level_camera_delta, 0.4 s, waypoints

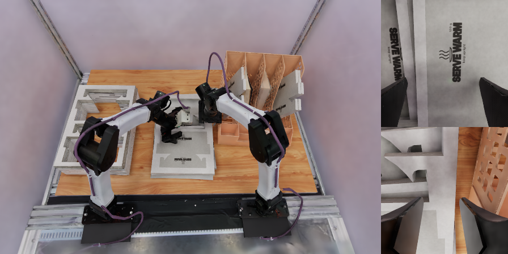R 97 868 516, 0 94 33, 100 1 -1, 47. L -50 872 466, 64 77 0, 0 0 -100, 84. Camera 936, 1 87 49, 100 -2 0

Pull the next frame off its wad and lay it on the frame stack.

R501522500499500499499 L498520500498500502501
